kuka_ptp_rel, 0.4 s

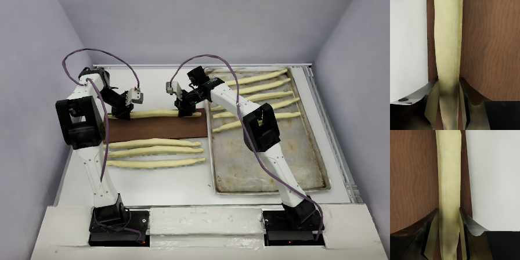R joints 33 150 133 -39 -39 -43, 452 105 43, 1 76 -65, 100 -2 -1, 27. L joints 10 132 108 -69 33 94, 441 327 40, 6 -54 -84, -99 -14 1, 27. Camera -109 45 859, 50 -1 -87, -1 -100 1

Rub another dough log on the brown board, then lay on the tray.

R: PTP_REL {A1 2.82, A2 -13.04, A3 -24.13, A4 12.39, A5 1.19, A6 3.39}
R: GRIP(12.3)
L: PTP_REL {A1 0.70, A2 -10.67, A3 -17.63, A4 5.14, A5 -0.01, A6 0.87}
L: GRIP(11.7)
